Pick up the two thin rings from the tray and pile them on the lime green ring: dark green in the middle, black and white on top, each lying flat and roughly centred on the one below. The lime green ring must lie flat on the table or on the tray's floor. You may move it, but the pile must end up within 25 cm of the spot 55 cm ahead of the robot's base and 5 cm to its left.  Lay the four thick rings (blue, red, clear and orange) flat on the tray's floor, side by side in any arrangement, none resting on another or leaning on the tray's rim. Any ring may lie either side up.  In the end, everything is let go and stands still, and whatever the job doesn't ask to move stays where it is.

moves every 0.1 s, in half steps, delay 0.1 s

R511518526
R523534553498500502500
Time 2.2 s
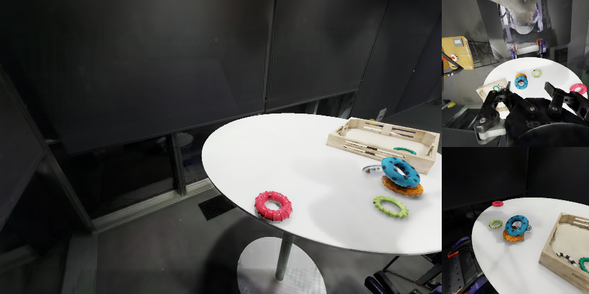C528 R628522318514598511406517472088e679467208

R550572608497500505460
R573602653493502507460
R582618669491502508460
R580620670489502506460
R573614665489500504468
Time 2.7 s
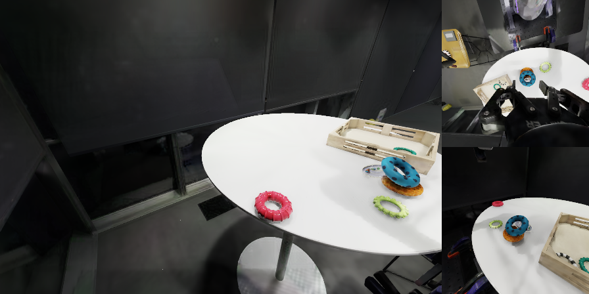C528 R639538340508599509404510473055e673457221

R569606662490500502478
R569598664490500502488
R569596666493500504500
R572598667493500504500
R570600668491500506500
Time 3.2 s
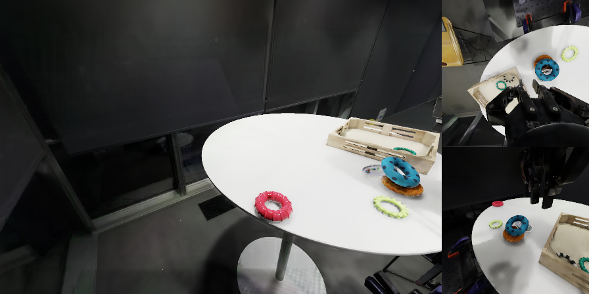C528 R652557366504600505404505473033e665447253

R565598663491500506500
R562594659493500505500
R549576633495500503500
R537560607
R521534575
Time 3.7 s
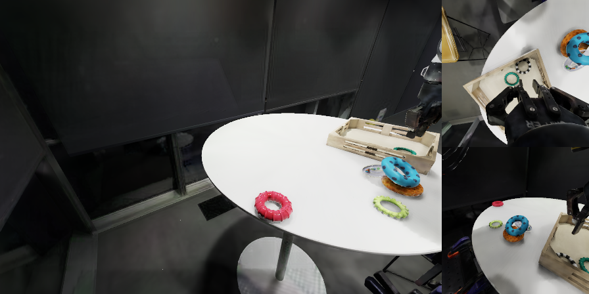C528 R663573389501600499403501474033e659448282

R510516551
R504500532
R502494520
R503492514
R502494510
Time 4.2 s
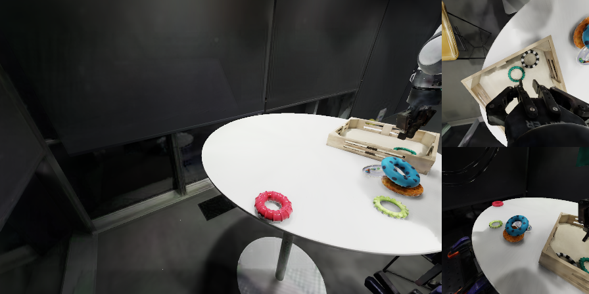C528 R664576395502600499403502474033e657451291

R502494508
R502494508
R502496508
R501498506
hold
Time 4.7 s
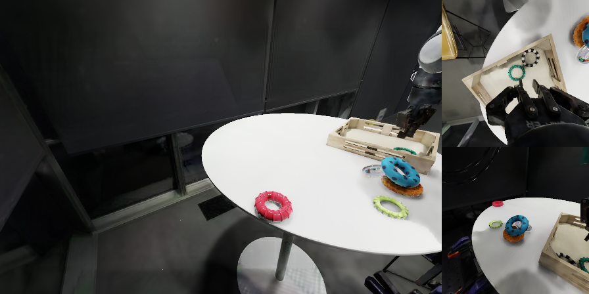C528 R664575396501600500403500474033e657451291

hold
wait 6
R504530489
R510564480
R509588482
R504602489
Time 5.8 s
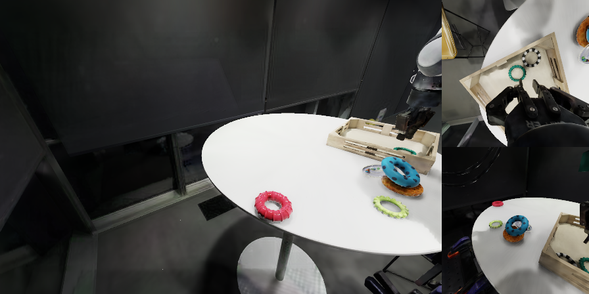C528 R665581395500600500403500474033e656453294

R501580494
R497556496
R495528497
R495510497
R495500497
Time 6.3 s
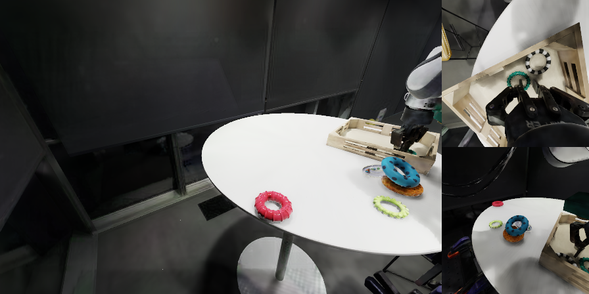C528 R665592394501600499403501474033e655456300

R497498496
R497498496
R497498496
R497498496
R497498495
R497498495
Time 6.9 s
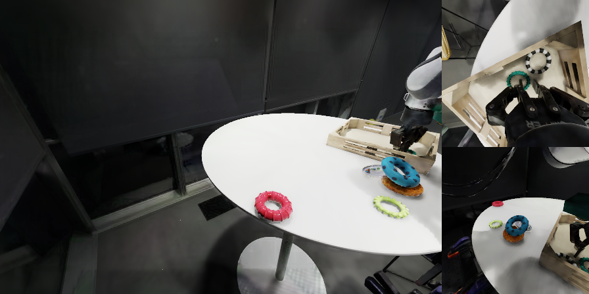C528 R665592395501600500403501474033e655456300

R499498494
R499498494
R499496494
R499496496
R499496496
hold
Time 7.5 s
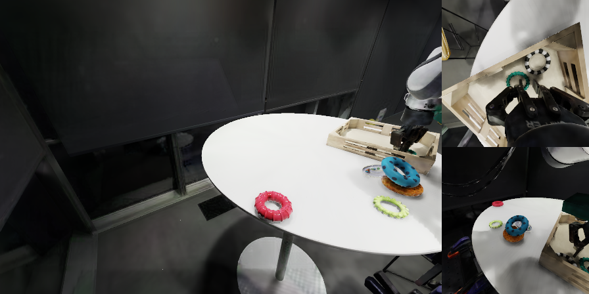C528 R665592394500600500403500474033e655456300

hold
hold
hold
hold
R500502502500500500467
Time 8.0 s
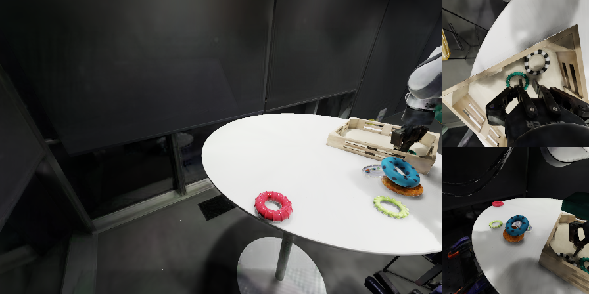C528 R665592394500600500403500474033e655455299

R500502502500500500467
R500502502500500500470
R500502502500500500481
R500500502500500500488
R500500502500500500488
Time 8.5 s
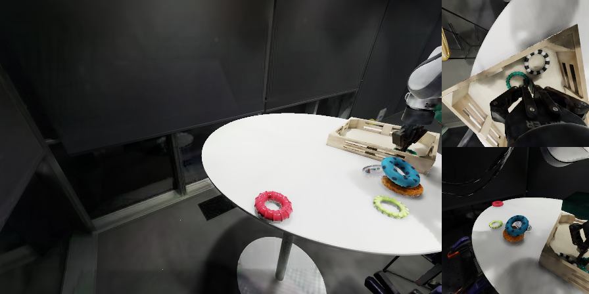C528 R665591394500600500404500474012e656455297

R500476502500500500488
R500454502
R487414486
R473380469
R448374441
R428384414
R404414386
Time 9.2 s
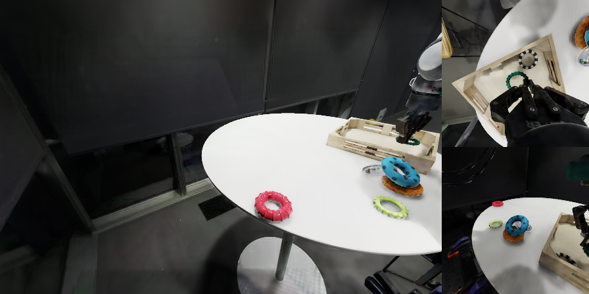C528 R660577392499600501404499473012e657451289

R392442366
R381466352
R378478347
R380486346
R385488350
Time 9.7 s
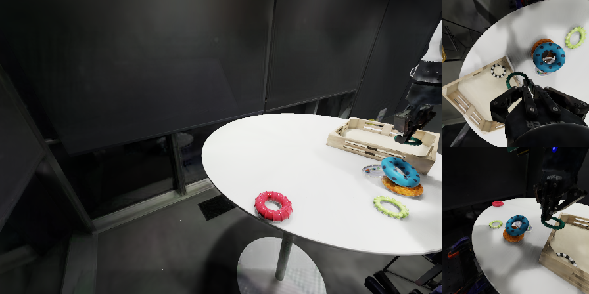C528 R637568371498600500404498472012e659446268

R390488355499504496490
R391488359501504496490
R391494362
R390500365500506498490
R401520379498506498490
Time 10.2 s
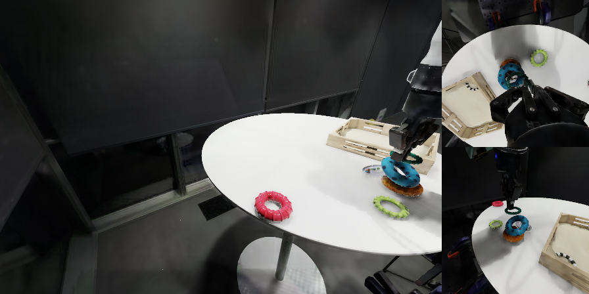C528 R613568346499600501404499471012e662445253

R412536393498506498490
R439552428500506498490
R461560457500506500490
R482552483500506500490
R494542499498506500490
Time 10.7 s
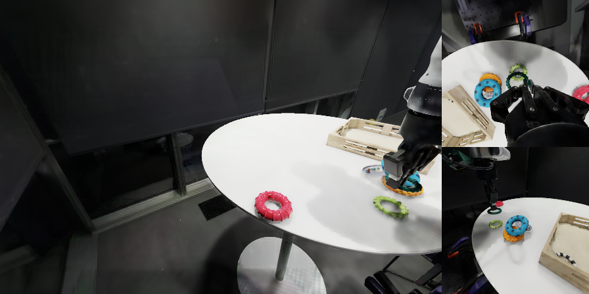C528 R600576330500600501404500471012e661446249

R495526503498506500490
R493514505498506500490
R495506505498506500490
R495502505498506500490
R495502505498506500490
